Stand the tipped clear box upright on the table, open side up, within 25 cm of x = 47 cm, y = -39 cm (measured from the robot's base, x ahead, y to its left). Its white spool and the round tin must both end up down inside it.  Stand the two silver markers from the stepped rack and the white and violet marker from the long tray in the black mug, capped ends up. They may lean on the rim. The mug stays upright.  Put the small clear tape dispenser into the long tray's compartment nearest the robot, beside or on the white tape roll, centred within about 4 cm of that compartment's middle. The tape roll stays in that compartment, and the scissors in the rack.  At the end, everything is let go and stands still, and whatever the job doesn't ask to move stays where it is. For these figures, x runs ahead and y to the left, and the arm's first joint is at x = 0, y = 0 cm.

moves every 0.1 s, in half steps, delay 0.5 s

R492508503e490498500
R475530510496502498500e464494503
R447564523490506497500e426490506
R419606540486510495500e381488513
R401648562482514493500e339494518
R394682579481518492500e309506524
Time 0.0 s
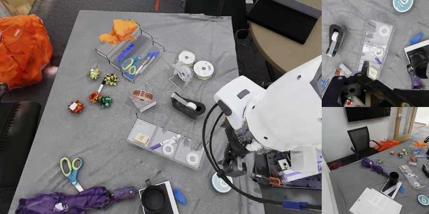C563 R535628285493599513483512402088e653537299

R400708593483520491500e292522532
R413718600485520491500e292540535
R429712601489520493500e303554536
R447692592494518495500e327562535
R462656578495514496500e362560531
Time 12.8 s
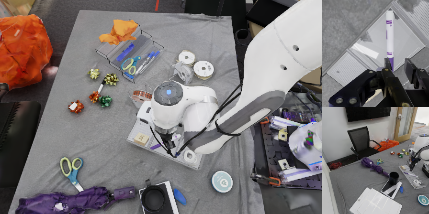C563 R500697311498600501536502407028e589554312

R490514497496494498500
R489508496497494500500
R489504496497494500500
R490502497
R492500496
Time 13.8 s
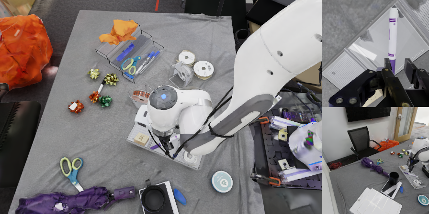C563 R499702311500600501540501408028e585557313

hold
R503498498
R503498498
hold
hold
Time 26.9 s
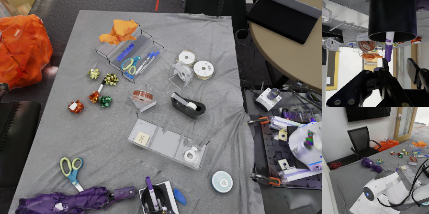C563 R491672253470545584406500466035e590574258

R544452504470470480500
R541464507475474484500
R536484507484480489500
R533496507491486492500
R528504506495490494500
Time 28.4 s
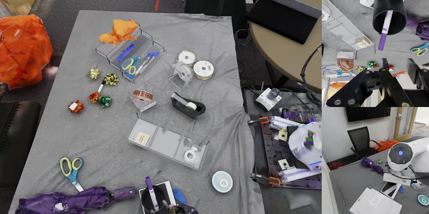C563 R496656251462576552419500441035e605548280

R494502499
R494502499
R496502498
R495502496
R495502496
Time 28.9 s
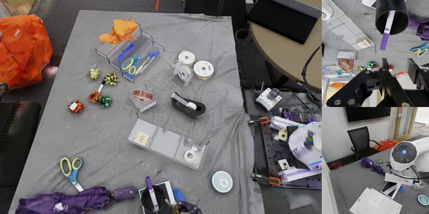C563 R497655251462577552419500441035e606547281

R495502496
R495502496
R495502496
R495502496
R495502496
R496500498
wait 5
R501500504e500500500
R499500508503500498500e498500501
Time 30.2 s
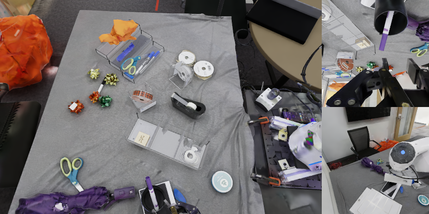C563 R497656251462577552420500441035e605548281

R495502516504498495500e494502502
R488504527507496489500e490504503
R483506536509494485500e485506504
R477508546511492481500e480510503
R475510552511492479500e475512504
R474512561513490475500e474514505
R471514568514488472500e469516506
R472516575515488468500e466518509
R470516582516486465500e462520509
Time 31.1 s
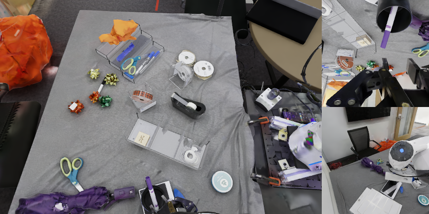C563 R494656255464577553421505438035e604548282

R469518587515484463500e459522512
R470520592514484459500e457524516
R472522598513482457500e456526519
R473524602510482454500e453528521
R476526607509480453500e453528524
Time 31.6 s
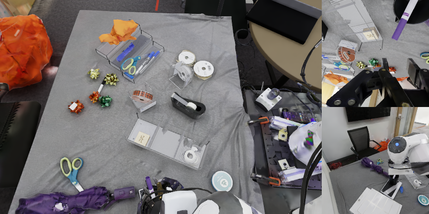C563 R489659269472577558429523434035e599550284

R479526610506480449500e452530527
R483528615505478448500e453532531
R485528618502478448500e453534534
R489528620500478447500e454534538
R493530619497476447500e455536540
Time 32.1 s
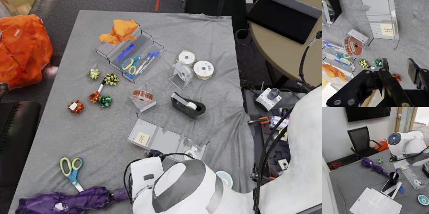C563 R483663289485578561446545429035e591554288

R497530621494476446500e456536544
R502530620491476446500e458538547
R507530621488476449500e460538549
R511532618485476448500e464538551
R515532617482476451500e466540551
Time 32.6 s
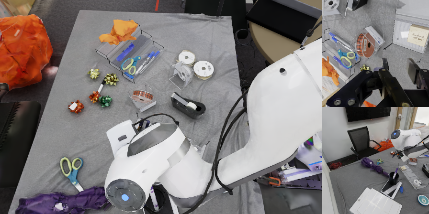C563 R481668314502578562474560425035e584560295

R517530613480476452500e469540552
R522530610477476454500e472540552
R525530607477478457500e476540554
R528528602475478458500e479538554
R529528596475478461500e480538553
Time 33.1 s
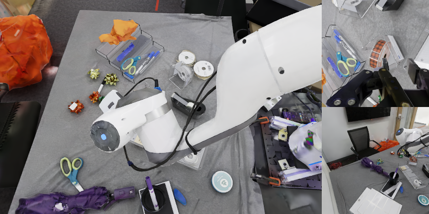C563 R483675340518579558506558419035e577565304

R530526591473478465500e484538551
R531526585473480468500e485536549
R531524580474482470500e488534547
R531522572474482472500e490534546
R529520566476484476500e492532542
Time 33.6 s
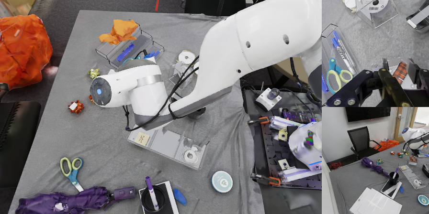C563 R489681362532580551532541415035e573571315

R528518559476484478500e494530538
R525516552478486482500e496526534
R523512543481488485500e498524530
R519510534482490486500e497522525
R515508526484492489500e498518520
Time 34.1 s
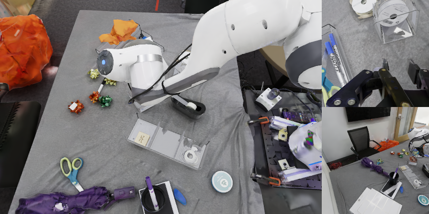C563 R496686380542580542549519415035e572577324

R509504518488494491500e497516515
R505500509492496493500e497512510
R498498501495498496500e496508505
R498496497
R496496495
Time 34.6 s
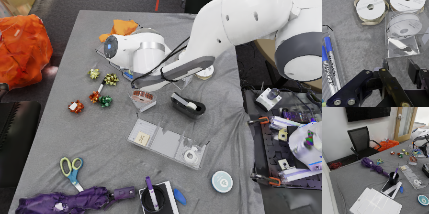C563 R502689389546581536557504418035e572580330

R498494497
R498494497
R499496498
hold
hold
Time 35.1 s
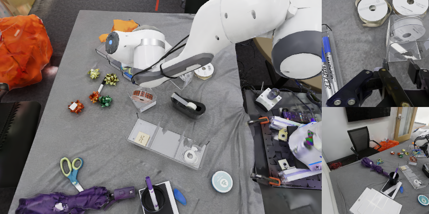C563 R503690391547581535559501419035e572581332

hold
hold
hold
hold
hold
